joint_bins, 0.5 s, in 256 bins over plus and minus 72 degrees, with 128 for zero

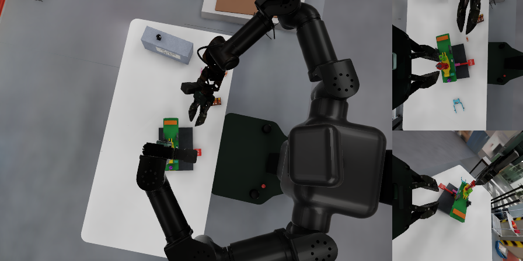R joints -86 -65 110 -110 -96 26 14, 403 -92 122, 15 75 -65, 67 -56 -49, 34. L joints -94 27 -97 -77 -6 -35 -80, 487 70 190, 1 0 -100, -7 100 0, 33. Camera 368 57 1193, 2 -11 -99, -98 -22 1

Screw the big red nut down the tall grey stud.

128 128 128 128 128 128 128 92 132 132 132 96 136 240 123 92
